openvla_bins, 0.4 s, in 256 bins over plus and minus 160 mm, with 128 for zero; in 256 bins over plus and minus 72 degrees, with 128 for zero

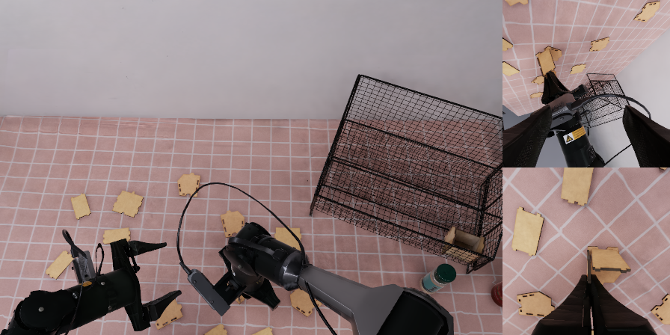R -6 236 874, 0 50 87, -70 -62 36, 2. L -147 176 760, 65 -14 75, -30 -95 8, 76. Camera 939, 1 -47 -88

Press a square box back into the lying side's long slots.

129 130 134 128 130 129 0 128 128 128 128 128 128 196
